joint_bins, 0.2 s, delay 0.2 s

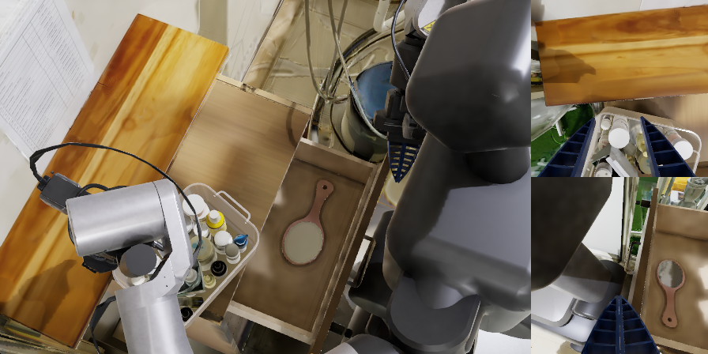R joints -60 -95 101 -144 62 -21 0, 88 -93 -18, -22 74 -64, 96 29 1, 0. L joints -79 74 -50 -103 -96 -89 -135, 460 238 131, 33 -3 -94, -5 -100 1, 56. Camera 146 366 1112, 13 -30 -95, -91 -41 0

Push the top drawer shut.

160 143 115 147 110 134 97 0 108 128 101 139 148 128 131 139
